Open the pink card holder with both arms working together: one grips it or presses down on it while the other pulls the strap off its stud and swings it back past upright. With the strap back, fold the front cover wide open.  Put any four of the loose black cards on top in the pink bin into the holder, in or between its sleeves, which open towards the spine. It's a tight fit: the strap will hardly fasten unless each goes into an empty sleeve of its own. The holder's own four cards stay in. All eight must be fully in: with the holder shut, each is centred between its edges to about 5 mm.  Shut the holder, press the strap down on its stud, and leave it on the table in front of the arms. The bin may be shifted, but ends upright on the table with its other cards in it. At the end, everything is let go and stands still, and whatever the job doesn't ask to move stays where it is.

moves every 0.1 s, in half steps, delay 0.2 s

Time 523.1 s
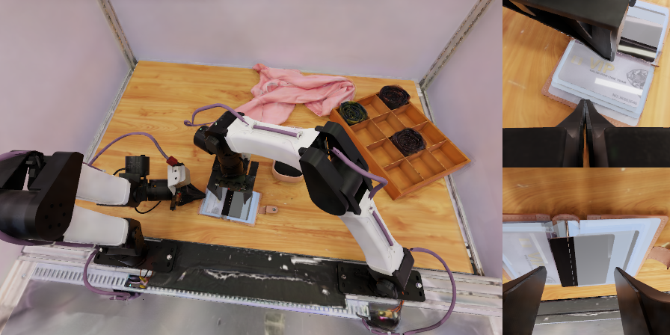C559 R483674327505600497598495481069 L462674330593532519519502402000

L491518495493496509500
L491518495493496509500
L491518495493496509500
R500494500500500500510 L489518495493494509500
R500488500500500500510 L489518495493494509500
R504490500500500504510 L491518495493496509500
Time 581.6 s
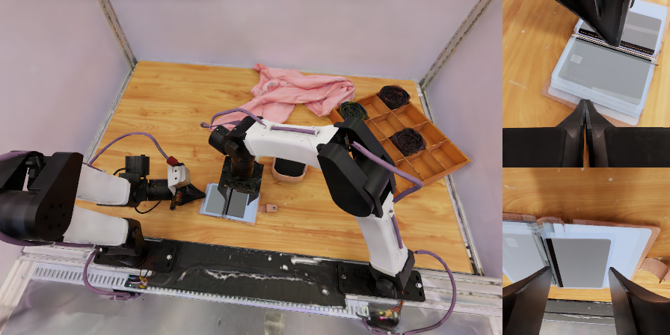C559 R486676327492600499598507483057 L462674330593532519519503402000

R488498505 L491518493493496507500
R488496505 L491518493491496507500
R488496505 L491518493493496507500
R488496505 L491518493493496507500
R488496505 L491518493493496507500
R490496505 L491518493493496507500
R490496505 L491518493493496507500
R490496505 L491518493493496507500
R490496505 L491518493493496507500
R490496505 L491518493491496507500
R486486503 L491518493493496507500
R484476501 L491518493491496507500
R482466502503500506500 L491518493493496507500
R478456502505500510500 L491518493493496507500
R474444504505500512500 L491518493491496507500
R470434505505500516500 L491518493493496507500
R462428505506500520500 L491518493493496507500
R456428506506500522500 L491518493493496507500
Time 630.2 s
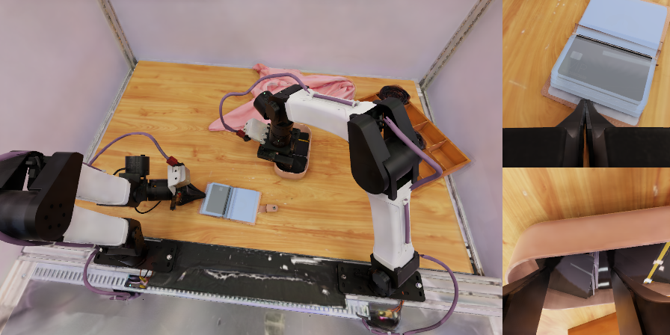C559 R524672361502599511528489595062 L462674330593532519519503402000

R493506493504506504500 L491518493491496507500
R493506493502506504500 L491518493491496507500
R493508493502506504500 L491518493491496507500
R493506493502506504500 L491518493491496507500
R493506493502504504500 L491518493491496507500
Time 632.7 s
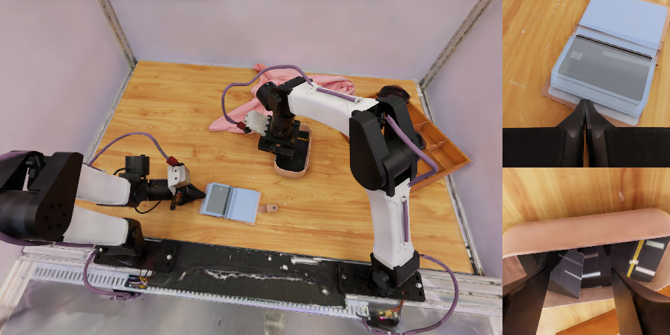C559 R524670367499599514525487596062 L462674330593532519519503402000

R505500510 L491518493491496507500
R505500508 L491518493491496507500
R507500507 L491518493491496507500
R505500508 L491518493491496507500
R505500506 L491518493491496507500
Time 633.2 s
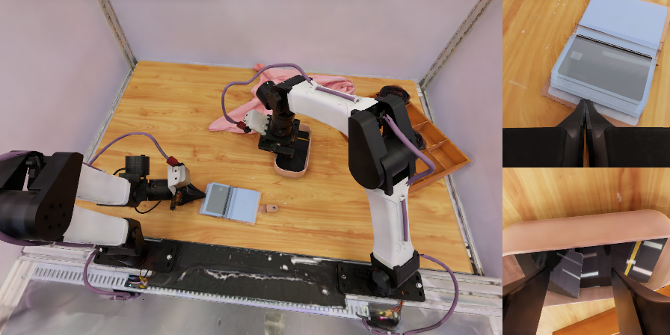C559 R524670368499599513523488597062 L462674330593532519519503402000

R504502504 L491518493491496507500
L491518493491496507500
L491518493491496507500
L491518493491496507500
R503502506 L491518493493496507500
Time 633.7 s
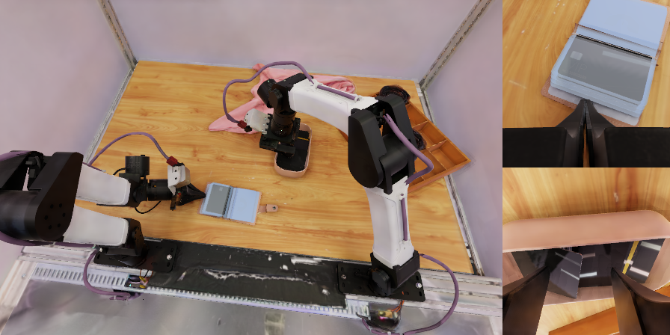C559 R524670369499599512522488597062 L462674330593532519519503402000

R503500512 L491518493491496507500
R506498518 L491518493491496507500
R506498522 L491518493491496507500
R504498518 L491518493491496507500
R503496516 L491518493493496507500
R501496516 L491518493491496507500
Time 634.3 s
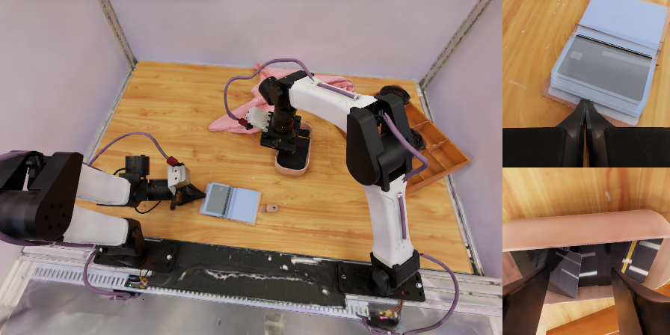C559 R525670371499599511522489597062 L462674330593532519519503402000

R501496514 L491518493491496507500
R501496516 L491518493491496507500
R501496516 L491518493491496507500
R499498512 L491518493491496507500
R499498508 L491518493491496507500
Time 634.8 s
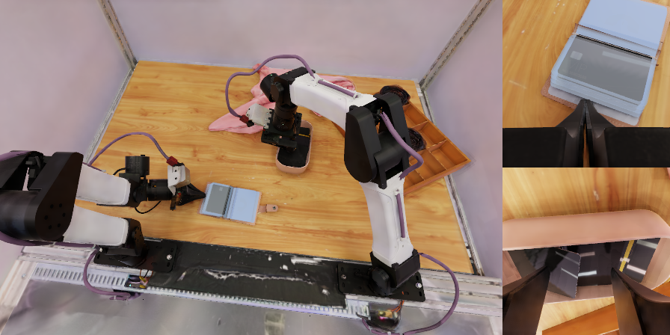C559 R526669373499599511522489597062 L462674330593532519519503402000

R498498504 L491518493491496507500
R498498502 L491518493493496507500
R498498502 L491518493491496507500
R498498502 L491518493491496507500
L491518493491496507500
L491518493493496507500
R498498502 L491518493491496507500
L491518493491496507500
L491518493491496507500
L491518493491496507500
L491518493491496507500
L491518493491496507500
L491518493493496507500
L491518493491496507500
L491518493491496507500
L491518493491496507500
L491518493491496507500
L491518493491496507500
L491518493491496507500
L491518493491496507500
L491518493491496507500
L491518493493496507500
L491518493491496507500
R501496508 L491518493491496507500
R501494514 L491518493491496507500
R502492520 L491518493493496507500
R506494522 L491518493491496507500
R511502509 L491518493491496507500
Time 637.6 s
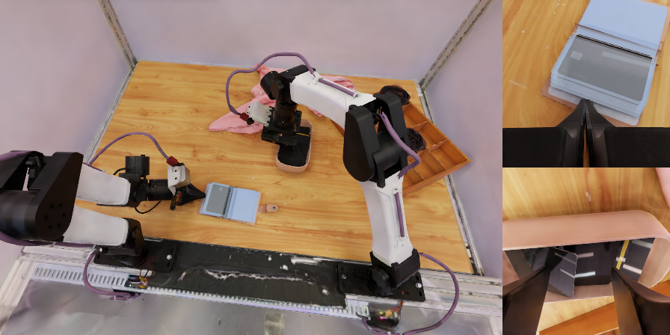C559 R525668376498599514522487597062 L462674330593532519519503402000

R516506501494500497500 L491518493491496507500
R516506497491500495500 L491518493491496507500
R514506501491500495500 L491518493491496507500
R514508503491500495500 L491518493491496507500
R518510494489500495500 L491518493491496507500
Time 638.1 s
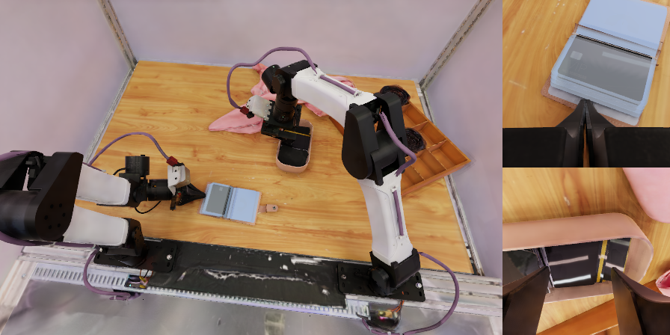C559 R525667381497599517522485596062 L462674330593532519519503402000

R519510484489500495500 L491518493491496507500
R516508480489500495500 L491518493491496507500
R512506479489500495500 L491518493491496507500
R512506479489500495500 L491518493491496507500
R512506479489500495500 L491518493491496507500
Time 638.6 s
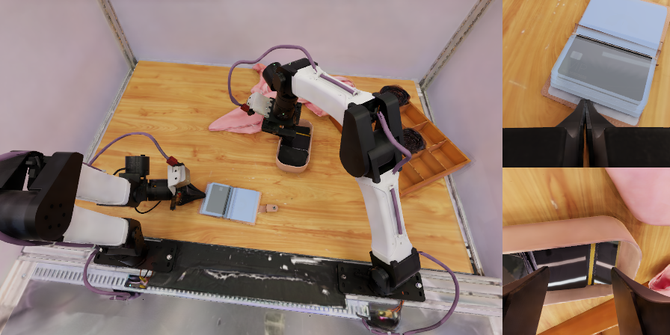C559 R526668382497599517522484596062 L462674330593532519519503402000

R512506481489500495500 L491518493491496507500
R511506485492500497500 L491518493491496507500
R507506489494500497500 L491518493491496507500
R504504496 L491518493491496507500
R500504498 L491518493491496507500
L491518493491496507500
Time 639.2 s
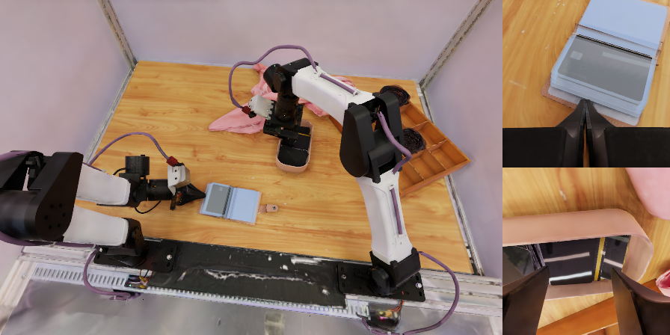C559 R527668380499599512522488597062 L462674330593532519519503402000

R496496504 L491518493491496507500
R497494506 L491518493491496507500
R496494504 L491518493491496507500
R498496504 L491518493491496507500
R498498502 L491518493491496507500
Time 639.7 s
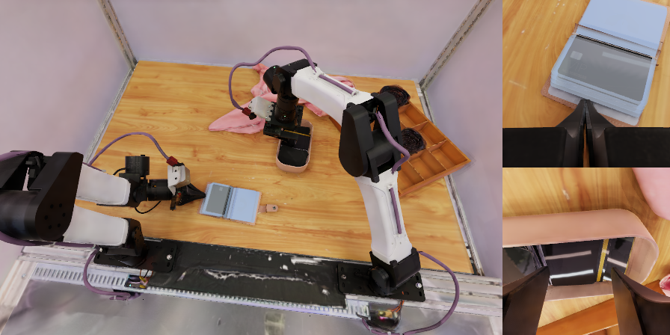C559 R527669380500599512522489597062 L462674330593532519519503402000

R498498502 L491518493491496507500
L491518493493496507500
L491518493491496507500
R500492496502500500488 L491518493491496507500
R501486490502500500488 L491518493491496507500
R497484464504500498470 L491518493491496507500
R492484438506500497478 L491518493491496507500
R491486419508502499467 L491518493491496507500
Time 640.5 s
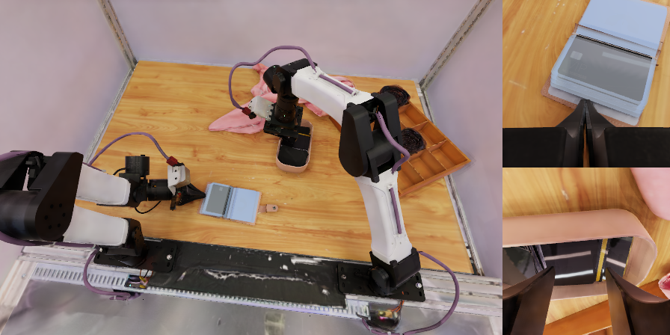C559 R528669379500599511522489597046 L462674330593532519519503402000

R477480424514502503481 L491518493491496507500
R475480446516504505487 L491518493491496507500
R478492458512506505500 L491518493491496507500
R485502463509508505500 L491518493491496507500
R489508463506508503500 L491518493491496507500
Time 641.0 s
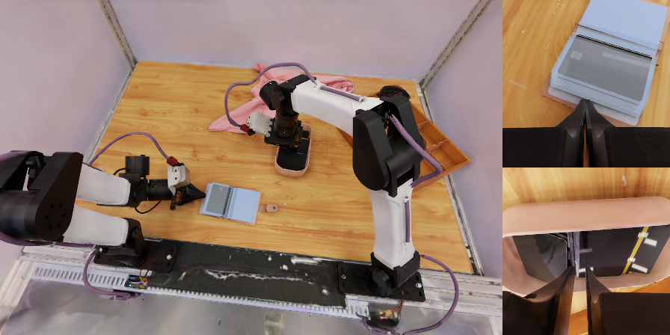C559 R527668366502599514519486597012 L462674330593532519519503402000

R489504463504508504500 L491518493491496507500
R489502467502506504500 L491518493491496507500
R491506471500506504500 L491518493491496507500
R493512470500506504500 L491518493491496507500
R493516470498506502500 L491518493491496507500
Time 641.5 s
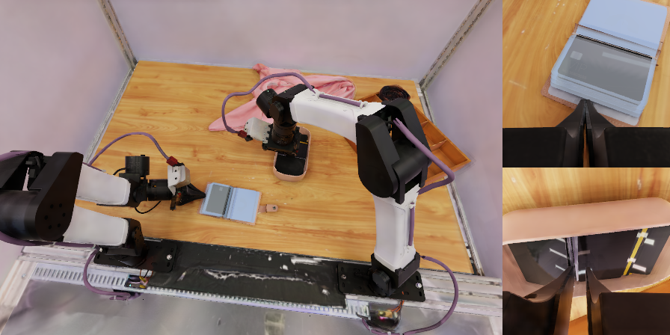C559 R525670363502598517520483596012 L462674330593532519519503402000

R493520470496504502500 L491518493491496507500
R493526472494504503500 L491518493491496507500
R493526470494504503500 L491518493491496507500
R493526470494504503500 L491518493491496507500
R493526472492504503500 L491518493491496507500
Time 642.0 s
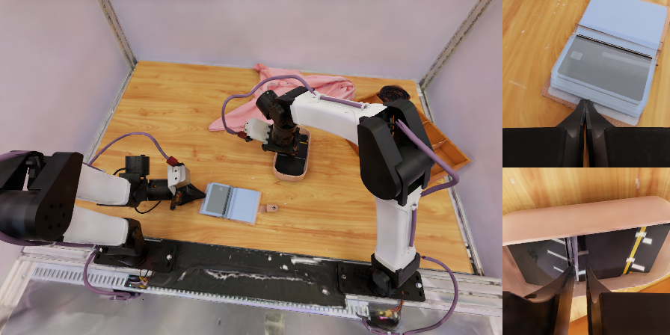C559 R526670363502598520520480596012 L462674330593532519519503402000

R493526472492504503500 L491518493491496507500
R493526470492504503500 L491518493491496507500
R493526470492504503500 L491518493493496507500
R493526472492504503500 L491518493491496507500
R493526472492504503500 L491518493491496507500
R497506486492502503500 L491518493491496507500
R498484500492502503500 L491518493491496507500
R498480500492502503500 L491518493491496507500
R496476500492500503500 L491518493491496507500
R497488486492500503500 L491518493493496507500
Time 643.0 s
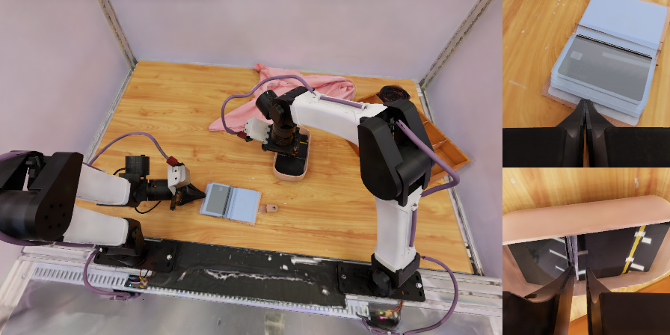C559 R524668364501598520520480596012 L462674330593532519519503402000

R500500476492500501500 L491518493491496507500
R496508456492500501500 L491518493491496507500
R490510439 L491518493491496507500
R495510442 L491518493493496507500
R485502443 L491518493491496507500
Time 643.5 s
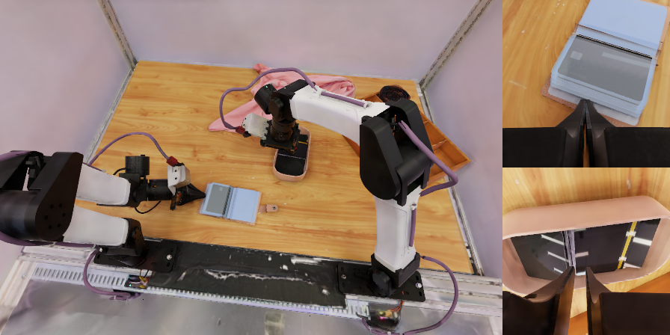C559 R525668361502599517520483597012 L462674330593532519519503402000

R478494456505504508500 L491518493491496507500
R482496457505506508500 L491518493491496507500
R485502463505506506500 L491518493491496507500
R488506473505506506500 L491518493491496507500
R492506481505508506500 L491518493493496507500
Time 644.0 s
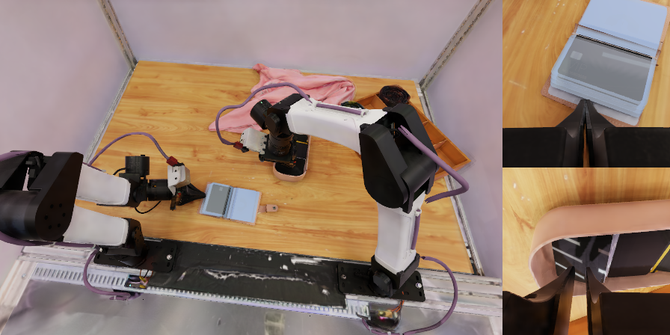C559 R523670353503599515518485597012 L462674330593532519519503402000

R495508486505508506500 L491518493491496507500
R495506490505506506500 L491518493491496507500
R493504493505506506500 L491518493491496507500
R495506492505504506500 L491518493491496507500
R495512492505504506500 L491518493491496507500
